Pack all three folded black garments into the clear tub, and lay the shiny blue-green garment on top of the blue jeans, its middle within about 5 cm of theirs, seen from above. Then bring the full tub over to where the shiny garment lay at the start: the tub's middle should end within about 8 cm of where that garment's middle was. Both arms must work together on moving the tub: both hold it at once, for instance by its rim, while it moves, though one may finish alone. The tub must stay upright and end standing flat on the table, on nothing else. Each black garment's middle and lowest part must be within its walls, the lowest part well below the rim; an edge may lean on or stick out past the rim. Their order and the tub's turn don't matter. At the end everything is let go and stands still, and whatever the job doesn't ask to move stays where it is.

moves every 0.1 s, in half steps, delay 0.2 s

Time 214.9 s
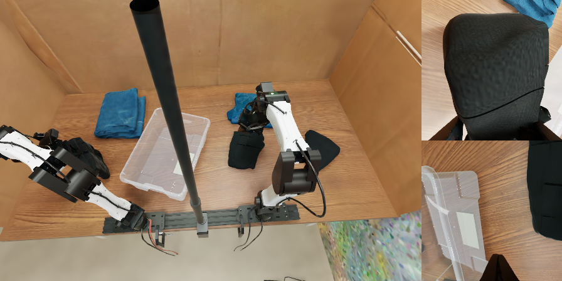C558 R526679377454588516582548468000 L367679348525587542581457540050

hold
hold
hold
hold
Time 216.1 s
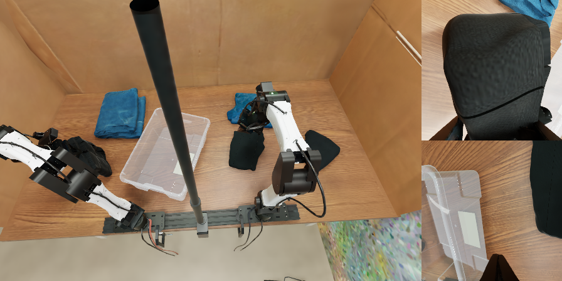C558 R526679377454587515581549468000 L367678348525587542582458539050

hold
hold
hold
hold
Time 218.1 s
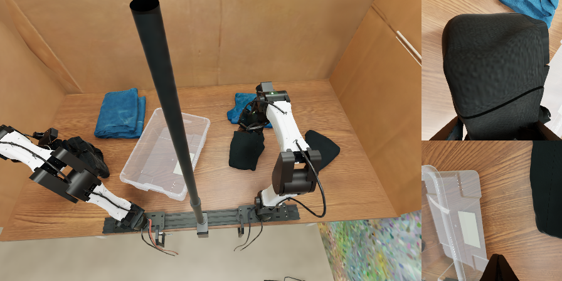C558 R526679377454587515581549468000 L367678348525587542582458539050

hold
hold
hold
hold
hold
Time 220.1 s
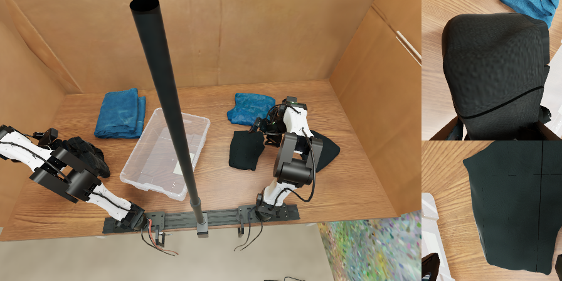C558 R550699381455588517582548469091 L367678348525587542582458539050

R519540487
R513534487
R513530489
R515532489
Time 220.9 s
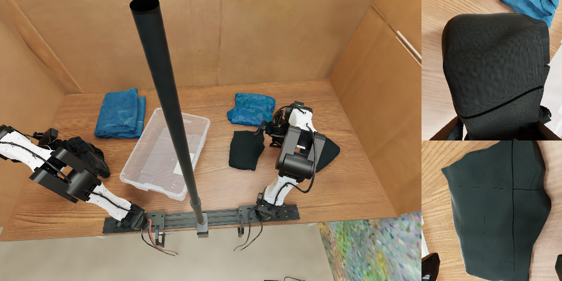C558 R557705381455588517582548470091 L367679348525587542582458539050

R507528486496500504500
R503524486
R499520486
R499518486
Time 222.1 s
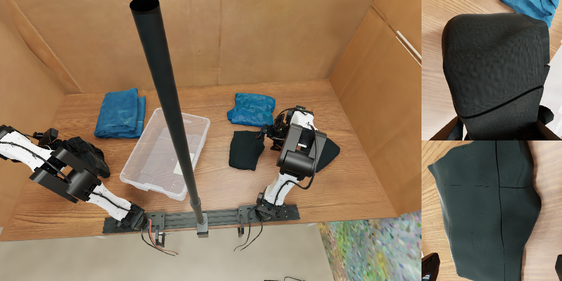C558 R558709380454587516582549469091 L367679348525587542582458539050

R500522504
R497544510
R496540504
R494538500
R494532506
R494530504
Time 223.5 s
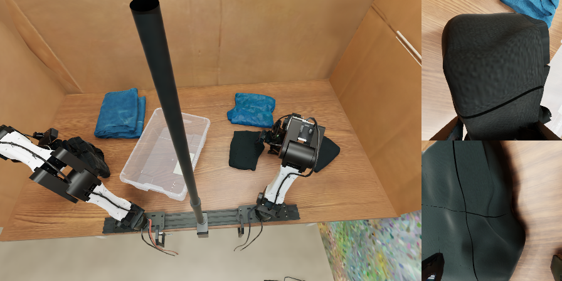C558 R559723382454587517581549469077 L367679348525587542582458539050

R482508501496500502460
R486506501496500502460
R490502501498502500460
R492502500496500498474
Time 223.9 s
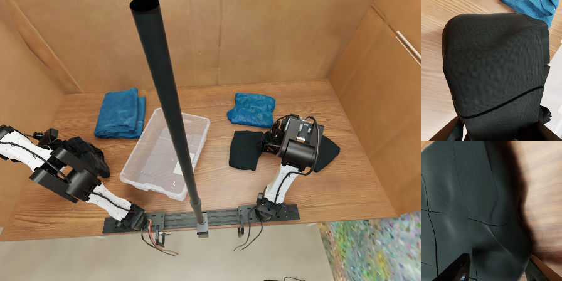C558 R558724382453587517581550469026 L367679348525587542582458539050

R492504498496500498479
R494504498496500496480
R496504498496500496480
R498504496
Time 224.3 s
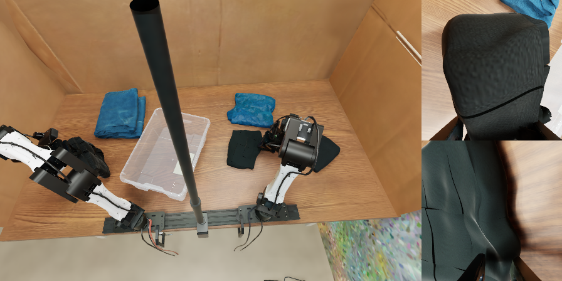C558 R557724383452586518580551469021 L367679348525587542582458539050

R502504496
R502504496
R502502496
R502502496
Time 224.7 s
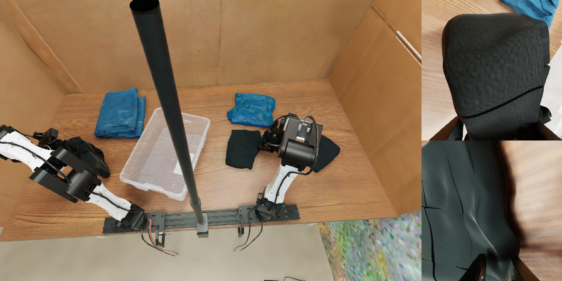C558 R556724383452586517580551469019 L367679348525587542582458539050

R504502496
R504502496
R504502496
R504502496
R504502498498500498491
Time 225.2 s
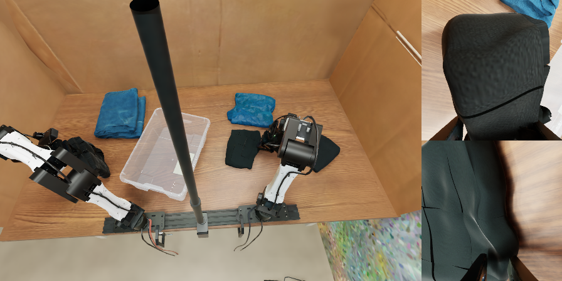C558 R556724383453586517581550469010 L367679348525587542582458539050

R504502498498500500491
R502502498500500500491
R486458495
R468416492
R454376498
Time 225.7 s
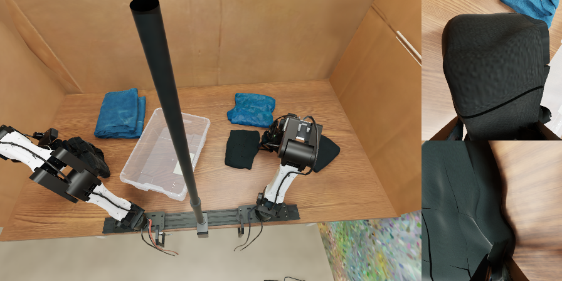C558 R556724382453587516581550468010 L367679348525587542582458539050

R449348519514502501492
R450338533518504503492
R448336531518506505492
R445338527518506507492
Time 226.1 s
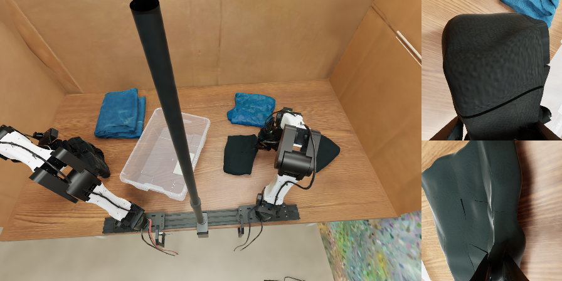C558 R548707377456589509583544467009 L367679348525587542582458539050

R443336523518506507492
R459378524518506507492
R475418525518506509492
R487452517512506509492
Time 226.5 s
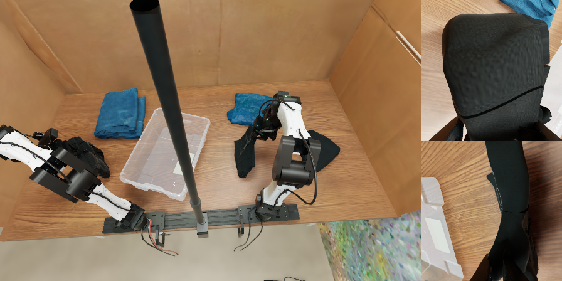C558 R541688378457590511584544468009 L367679348525587542582458539050

R487458513509504510492
R487458515511502511492
R487458517513500511492
R485462515511500511492
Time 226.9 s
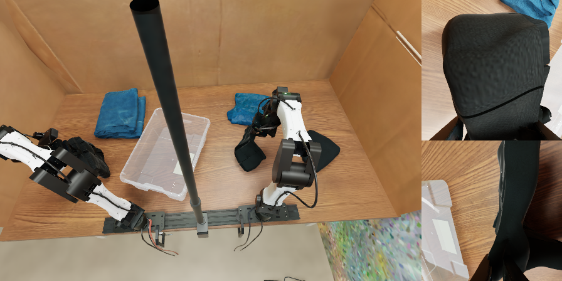C558 R541687378458590512583544466009 L367679348525587542582458539050

R488472507508500508492
R490480503506500506492
R494490502
R496496500
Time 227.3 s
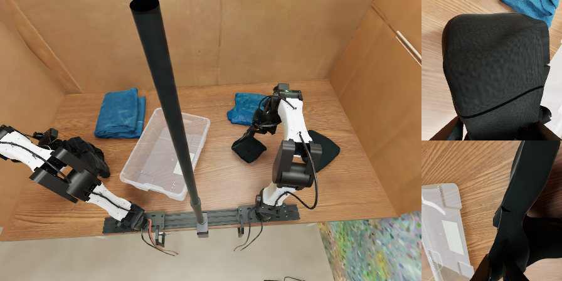C558 R540683380455588516582547468009 L367679348525587542582458539050

hold
hold
hold
hold
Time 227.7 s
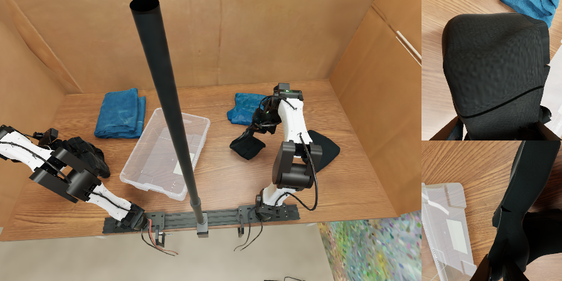C558 R539682380454587516581549468009 L367679348525587542582458539050

hold
hold
hold
hold
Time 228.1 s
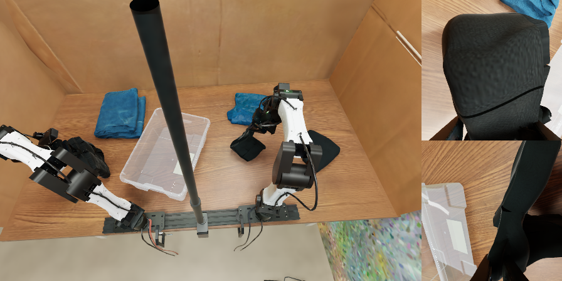C558 R539682380454587517581549468009 L367679348525587542582458539050

hold
hold
hold
hold
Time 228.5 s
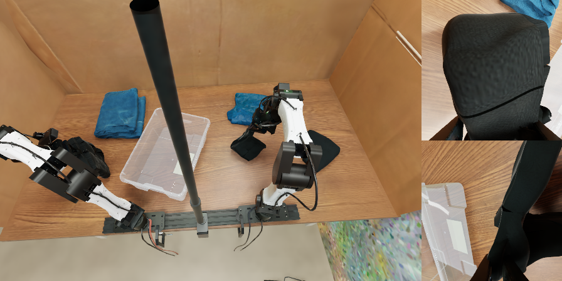C558 R539682380454587517581549468009 L367679348525587542582458539050

hold
hold
hold
hold
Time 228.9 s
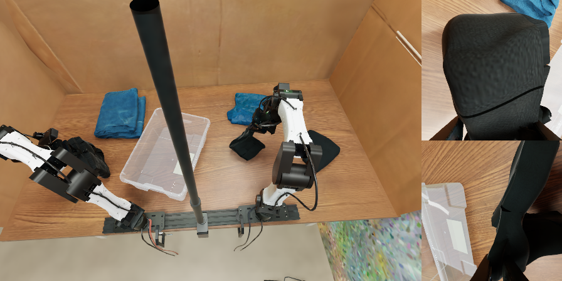C558 R539682380454587516581549468009 L367679348525587542582458539050

hold
hold
hold
hold
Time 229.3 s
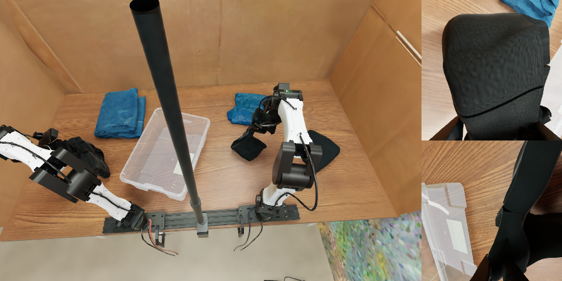C558 R539682380454587516581549468009 L367679347525587542582458539050

hold
hold
hold
hold
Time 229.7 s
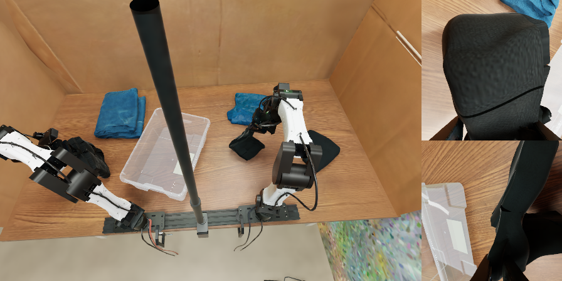C558 R539682380454587516581549468009 L367679347525587542582458539050

hold
hold
hold
hold
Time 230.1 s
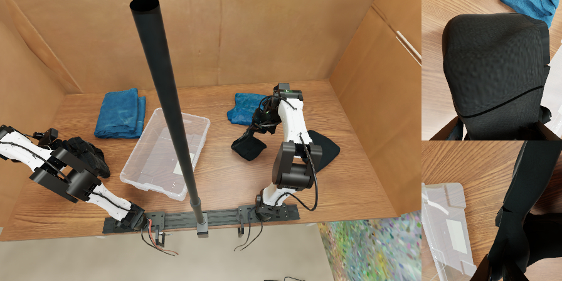C558 R539682380454587516581549468009 L367679347525587542582458539050

hold
hold
hold
hold
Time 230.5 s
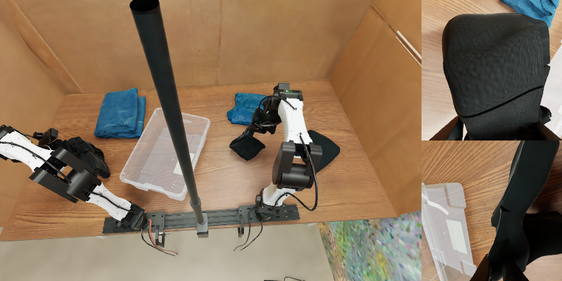C558 R539682380454587516581549468009 L367679347525587542582458539050

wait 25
R490472503 L500494500504502506490
R478444507500500498492 L500488500507502510490
R469420516504500496492 L504482500511504515490
R479442521506502496492 L502478500513504515490
R481450521506504498492 L504468500515506519490
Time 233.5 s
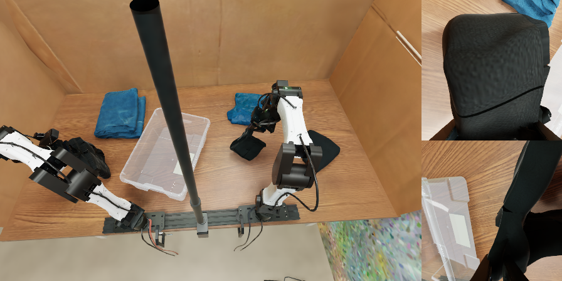C558 R536674379455588516582548469009 L367680347525587542582458539050

R477450517506504498492 L504466502517506521490
R467434520510502501492 L504464502519508523490
R477454519508504500492 L506468502517506519490
R471460519506504500492 L504466502519506521490
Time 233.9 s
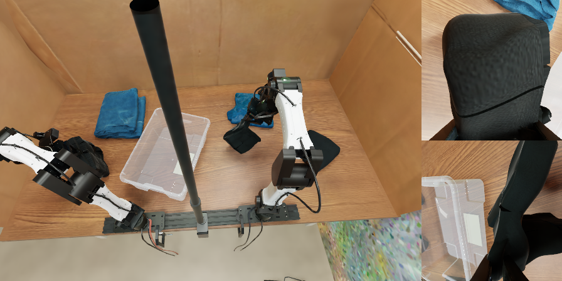C558 R532665381455587520582549472009 L368678347520587545585461537050

R459460518506504500492 L504466502519508521490
R451454520510504501492 L506464502519508523490
R443464521504506502492 L506460502523510527490
R437472523500506500492 L506458504525510529490
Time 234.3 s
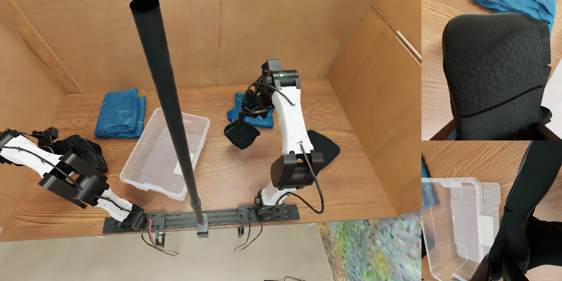C558 R525655382454585525582552476009 L368676348514585550588466533050

R453484524498506500492 L506462502521508523490
R451496524496508498492 L508456504521510523490
R443500523494510498492 L508450504521512527490
R427502522494508498492 L508438504522514533490
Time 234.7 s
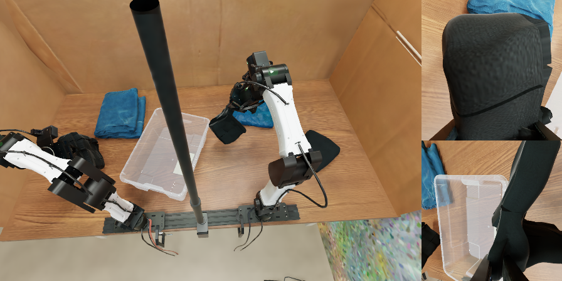C558 R514649383453584528582553478009 L368672348506582557592474528050

R423506524494508498492 L510428505522516535490
R423510526494510498492 L512414505520520535490
R420512530496510498492 L512400507516522537490
R420512530500510498492 L510384509516522541490
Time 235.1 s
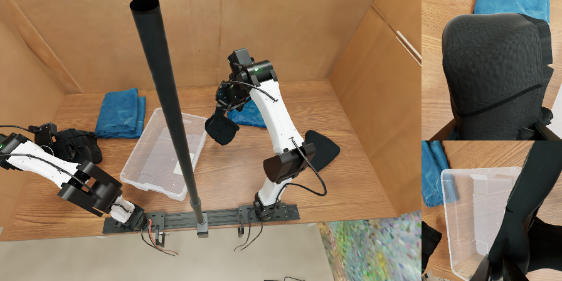C558 R501648382453585524582553477009 L369665348499578563596483522050

R420512530502510500492 L509374510518524545490
R420510528502510500492 L516374509518524545490
R420510528502510500492 L518376509516524545490
R416512530504508502492 L525384513516526543490
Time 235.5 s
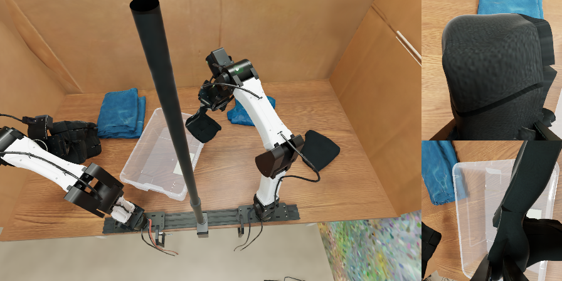C558 R487648383452584524581553476009 L369652348494575566599497513050

R416512530506508504492 L533392520518528541490
R416516528506508504492 L541404528516528537490
R416518528506508504492 L546412532516528533490
R418530528504508502492 L554420535515528527490
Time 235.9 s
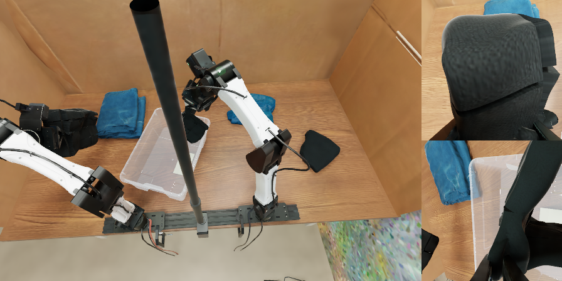C558 R473648384449582526579557478009 L372638350489570571599513503050

R420540528502508500492 L558428537513528523490
R433560527498508496492 L560440537511526517490
R443572525496508492492 L558454535511522511490
R465586524493508486492 L556466533510520507490
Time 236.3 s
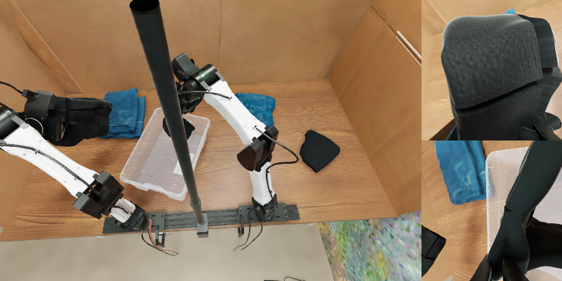C558 R460652385447581527578558478009 L380629356492566575597522491050

R479600521489506479492 L556470531508518504490
R491610522487506477492 L557470529508516502490
R499618518485506473492 L557470527510514503490
R509624512483504471492 L555470523508512500490
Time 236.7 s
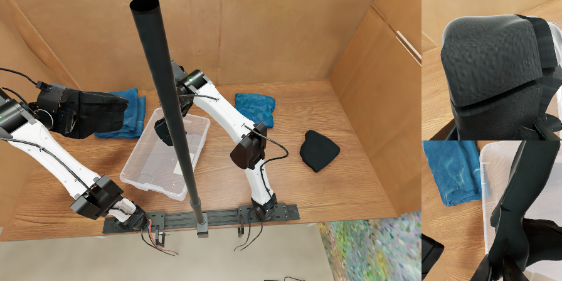C558 R455662386452585523581553474009 L388629361502566575596521479050

R516624509483504471492 L557472521508510500490
R526622505484502469492 L559474517506510500490
R534620506484502469492 L559474515506510500490
R544616506485502471492 L560474511506510500490
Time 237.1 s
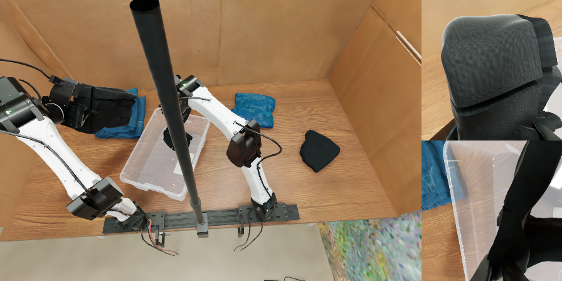C558 R457676385462591516586541469009 L397629366510566575594518471050

R550616505485500473492 L558472511506510500490
R554614509491500480492 L560472509506510498490
R556608511495500484492 L560472505508510498490
R550598505495500484492 L560470503508510498490
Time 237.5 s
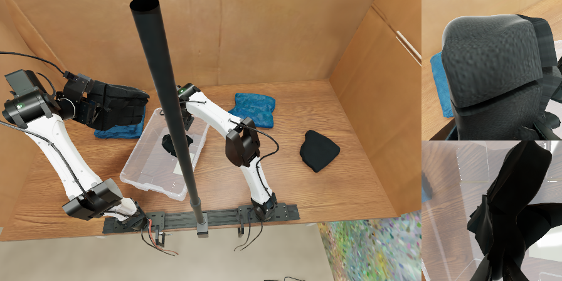C558 R461690384471595509589531466009 L406629370519566572592514464050

R540588504497500486492 L560470503508510500490
R528558509501498490540 L560472501506510500490
R524540509501498490540 L560472501506510500490
R517520515504500494528 L558470499508510498490
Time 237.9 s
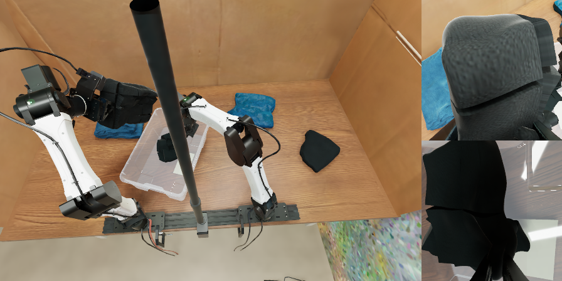C558 R466702382475597506590525465022 L416629371527567569589510456050

R517520517504500494500 L558470497508510498490
R517490515503502490500 L550470495508508500490
R519460513501502488500 L544470492508506500490
R511430517501504488500 L538470492510506503490
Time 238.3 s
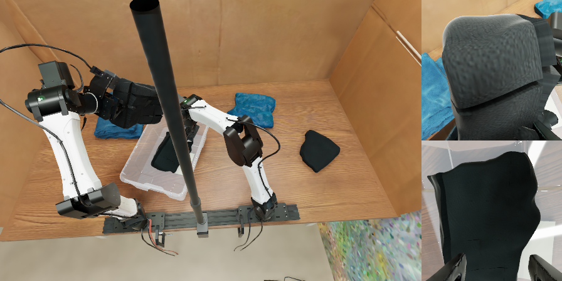C558 R467702382476597506590525465050 L426629372534568565586505449050

R499448526504504494500 L526468493510502503490
R511462525506504494540 L528470491510504503490
R531470518503506490540 L532470492510506503490
R537464518502508492521 L536470492510508503490
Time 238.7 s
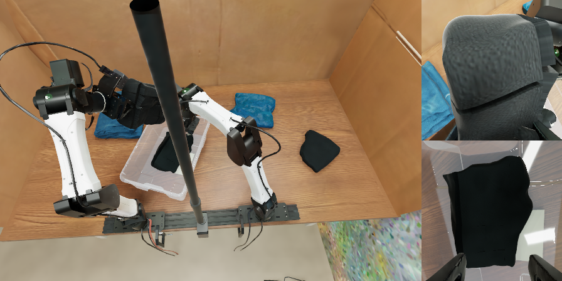C558 R468688382478597507591523465071 L431630372537568563584503446050

R553474525504508492500 L551484489506512504490
R569490524503508490500 L563496485502518506490
R581498518501506488500 L557514483497520510490
R582502510499502486500 L539528484495516512490
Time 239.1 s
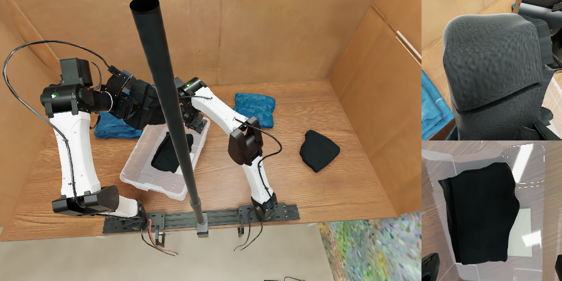C558 R475684384482598507590519461091 L440630371542570558579502439050

R570506506499500486500 L525534485495512514490
R546508502499498490500 L513518489499508512490
R540508502499498490500 L505512490503508512490
R538506502498500492500 L501512490503508512490
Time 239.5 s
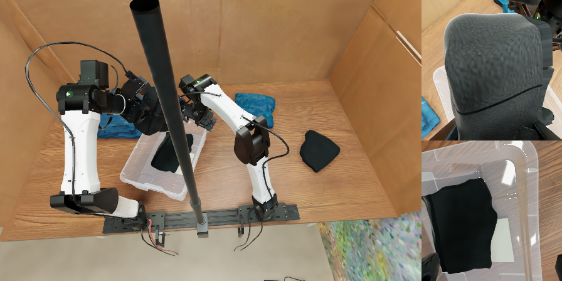C558 R484685385487599506590514459091 L446636370544575549574500433050

R542506502500500492500 L503516488503508512490
R538504502500500492500 L503510488503508510490
R536502502500500492500 L503506488505508510490
R534504504500500492500 L503502490505508510490
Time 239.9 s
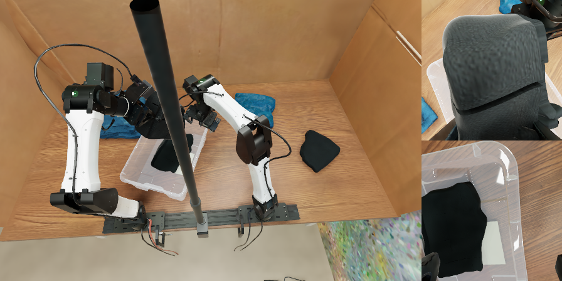C558 R488685385489599504590512458091 L446640369543578546573500432050

R534506504500500492500 L503504490505508510490
R534506502498500492500 L501504490505508510490
R528504501500500494500 L501502490506506508490
R522502501 L500496492508506506490
